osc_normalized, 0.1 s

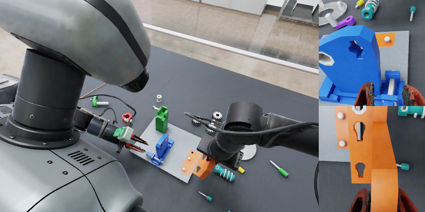R 283 -212 184, 11 8 -99, -1 -100 -8, 14. L 259 16 98, 24 -90 -36, -96 -17 -22, 20. Camera 4 -197 696, 57 33 -76, 50 -87 0

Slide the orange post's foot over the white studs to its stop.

[-0.058, -0.028, -0.010, 0.046, -0.045, -0.003, 1.00, 0.000, 0.000, 0.000, 0.000, 0.000, 0.000, 0.56]
